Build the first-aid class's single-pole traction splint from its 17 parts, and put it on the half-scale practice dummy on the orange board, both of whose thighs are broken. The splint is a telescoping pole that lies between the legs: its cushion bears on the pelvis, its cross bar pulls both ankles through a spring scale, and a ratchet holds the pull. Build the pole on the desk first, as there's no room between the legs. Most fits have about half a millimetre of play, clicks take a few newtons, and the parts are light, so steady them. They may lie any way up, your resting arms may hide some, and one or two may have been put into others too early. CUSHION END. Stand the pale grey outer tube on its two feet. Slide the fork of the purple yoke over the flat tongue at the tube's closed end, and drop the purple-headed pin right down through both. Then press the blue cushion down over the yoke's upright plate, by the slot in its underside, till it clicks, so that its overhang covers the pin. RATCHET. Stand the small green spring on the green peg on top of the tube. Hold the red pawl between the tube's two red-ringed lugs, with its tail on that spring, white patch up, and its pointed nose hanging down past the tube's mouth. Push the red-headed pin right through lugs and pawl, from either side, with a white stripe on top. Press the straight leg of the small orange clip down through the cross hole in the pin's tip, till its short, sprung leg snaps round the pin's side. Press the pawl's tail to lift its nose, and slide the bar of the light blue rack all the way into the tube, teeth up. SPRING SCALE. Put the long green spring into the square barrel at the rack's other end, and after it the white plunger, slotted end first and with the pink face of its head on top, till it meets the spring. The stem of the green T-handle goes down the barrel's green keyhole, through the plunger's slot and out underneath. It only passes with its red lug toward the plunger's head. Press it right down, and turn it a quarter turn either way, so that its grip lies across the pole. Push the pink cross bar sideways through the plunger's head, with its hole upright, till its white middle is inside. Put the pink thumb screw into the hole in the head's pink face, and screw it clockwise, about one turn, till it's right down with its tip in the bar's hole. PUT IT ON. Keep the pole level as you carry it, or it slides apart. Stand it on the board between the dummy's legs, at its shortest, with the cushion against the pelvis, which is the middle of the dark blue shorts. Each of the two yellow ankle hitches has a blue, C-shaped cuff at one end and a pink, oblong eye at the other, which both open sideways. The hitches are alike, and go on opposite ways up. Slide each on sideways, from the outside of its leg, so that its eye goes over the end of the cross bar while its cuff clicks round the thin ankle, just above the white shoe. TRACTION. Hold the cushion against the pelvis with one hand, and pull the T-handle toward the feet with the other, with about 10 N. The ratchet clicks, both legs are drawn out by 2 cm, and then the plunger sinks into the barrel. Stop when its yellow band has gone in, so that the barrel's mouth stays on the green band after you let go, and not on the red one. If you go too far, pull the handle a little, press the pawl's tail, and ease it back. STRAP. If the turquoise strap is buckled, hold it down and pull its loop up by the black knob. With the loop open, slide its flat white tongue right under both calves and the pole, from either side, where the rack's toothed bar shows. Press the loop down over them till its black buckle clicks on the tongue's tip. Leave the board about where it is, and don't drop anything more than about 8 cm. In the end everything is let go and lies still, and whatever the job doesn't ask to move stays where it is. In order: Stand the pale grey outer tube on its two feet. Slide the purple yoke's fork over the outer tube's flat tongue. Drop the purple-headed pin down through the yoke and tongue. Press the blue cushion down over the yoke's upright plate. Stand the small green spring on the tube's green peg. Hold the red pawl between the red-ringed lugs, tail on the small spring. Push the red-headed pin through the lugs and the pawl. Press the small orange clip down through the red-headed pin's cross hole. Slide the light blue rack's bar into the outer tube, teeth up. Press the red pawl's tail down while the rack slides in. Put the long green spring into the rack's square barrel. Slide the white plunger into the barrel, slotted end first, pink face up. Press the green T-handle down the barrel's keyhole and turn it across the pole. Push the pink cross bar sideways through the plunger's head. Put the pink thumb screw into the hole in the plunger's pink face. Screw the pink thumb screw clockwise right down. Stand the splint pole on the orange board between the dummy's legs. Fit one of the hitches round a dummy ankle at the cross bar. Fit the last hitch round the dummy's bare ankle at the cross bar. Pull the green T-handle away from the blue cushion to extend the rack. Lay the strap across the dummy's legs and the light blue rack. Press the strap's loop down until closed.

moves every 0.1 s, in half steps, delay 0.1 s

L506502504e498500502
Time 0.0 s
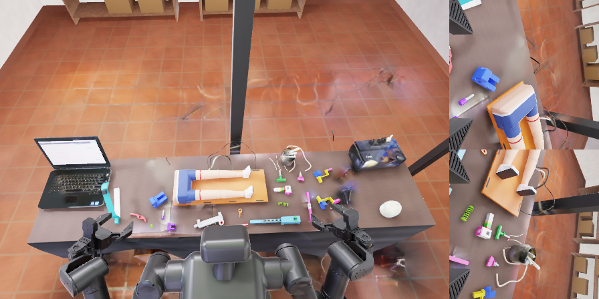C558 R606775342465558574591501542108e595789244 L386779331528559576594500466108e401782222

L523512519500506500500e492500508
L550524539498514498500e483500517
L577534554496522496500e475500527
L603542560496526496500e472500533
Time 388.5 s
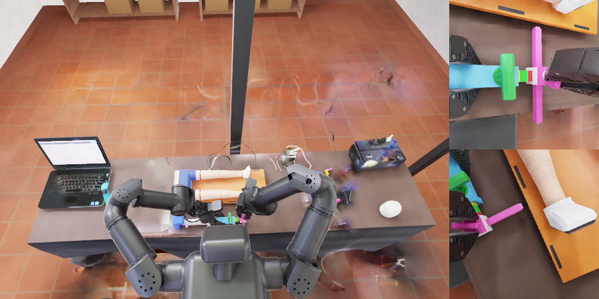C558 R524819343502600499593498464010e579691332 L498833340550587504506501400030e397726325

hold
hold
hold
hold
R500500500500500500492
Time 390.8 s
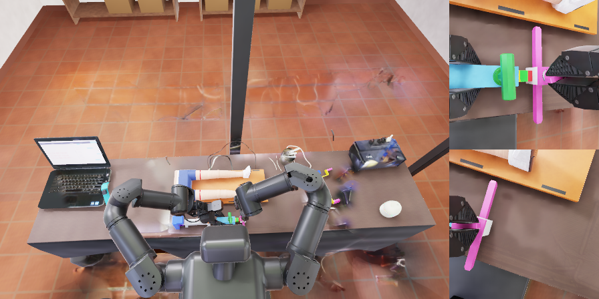C558 R524819342501600498526498404008e579704338 L498833340550587504506501400030e397726325

R498502500498558502493
R500502502498560500493
R500502504500560500493
R500504504500560500493
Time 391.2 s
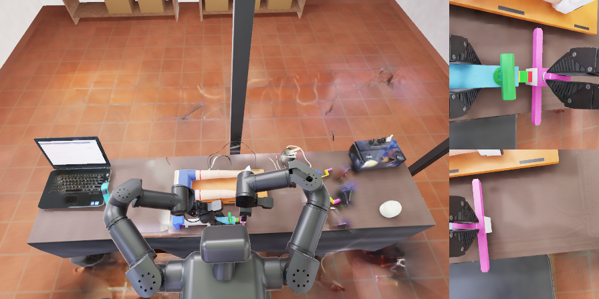C558 R524819341499600498484498401008e580707339 L498833340550587504506501400030e397726325

R500504504500560500493
R502504504500560500493
R502504504500560502493
R502502504500560500493
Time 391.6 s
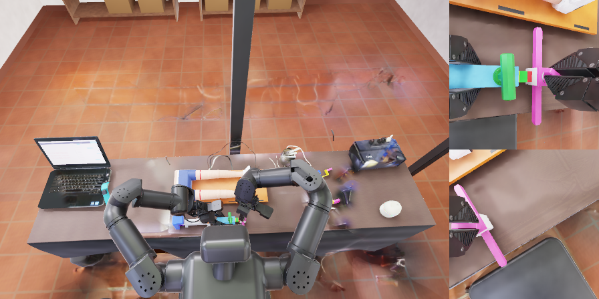C558 R524820341499600498444498417008e582705337 L498833340550587504506501400030e397726325

R502502502500560500493e523486487
R502502502500560500493
R502502502500560500493
R502502500500558500493
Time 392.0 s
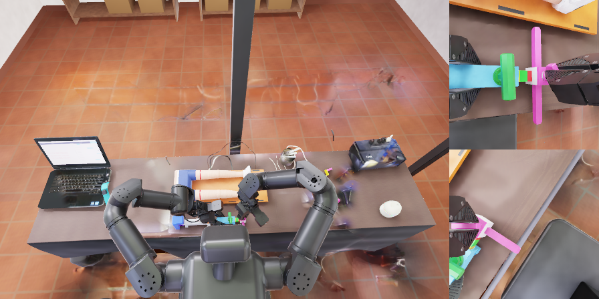C558 R524820341498600499414498449008e587703335 L498833340550587504506501400030e397726325

R502500500502558500493
R502500500502560500493
R502500500500560502493
R502500500500558502493
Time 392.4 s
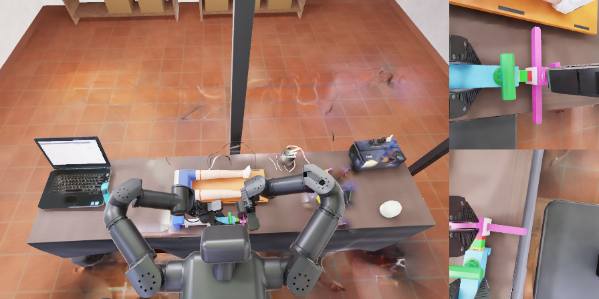C558 R523820341498600500401498490008e593704332 L498833340550587504506501400030e397726325

R502500500500558500493e517502491
R502502500500558500493e508502494
R502500500502558500493
R502500500502558500493
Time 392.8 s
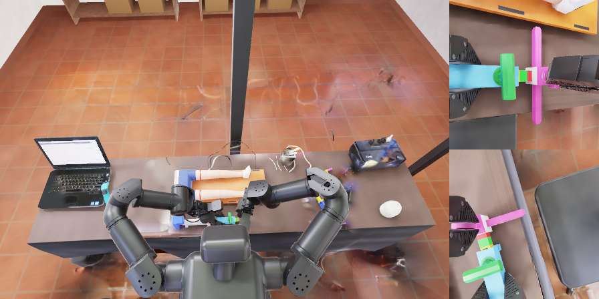C558 R523820341498600501406498533008e596706331 L498833340550587504506501400030e397726325

R500500500500558500493
R500500500500558500493
R500500500500534500493
R500500500500510500493
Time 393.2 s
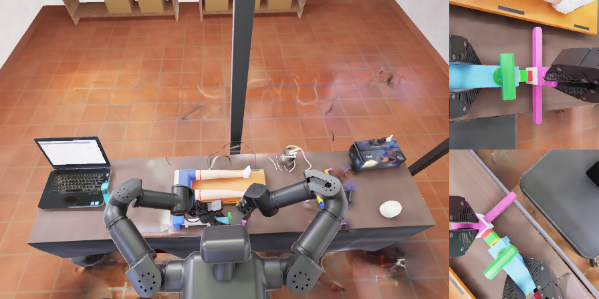C558 R523820341499600502423498564008e597708331 L498833340550587504506501400030e397726325

hold
hold
hold
R500500500500500500540
